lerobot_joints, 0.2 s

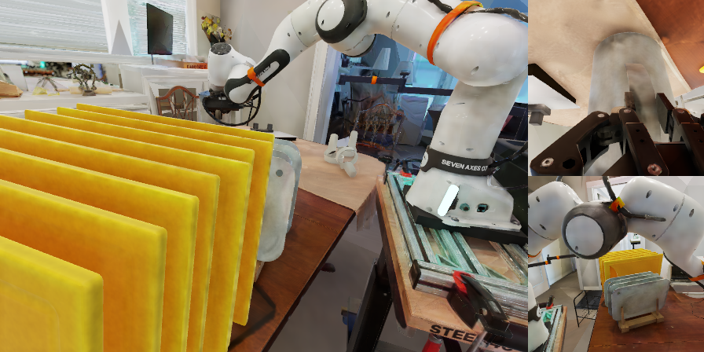R joints -30 66 13 -57 -58 144 75, 796 -398 178, 30 -54 -79, 87 49 1, 26. Camera 258 657 420, 25 -88 -41, -95 -30 7
{"j1.pos": -30.4, "j2.pos": 65.6, "j3.pos": 12.5, "j4.pos": -57.0, "j5.pos": -57.8, "j6.pos": 144.4, "j7.pos": 74.8, "grip.pos": 30}

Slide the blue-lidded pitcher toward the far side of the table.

{"j1.pos": -31.2, "j2.pos": 69.3, "j3.pos": 14.3, "j4.pos": -52.6, "j5.pos": -55.6, "j6.pos": 142.8, "j7.pos": 70.1, "grip.pos": 75}
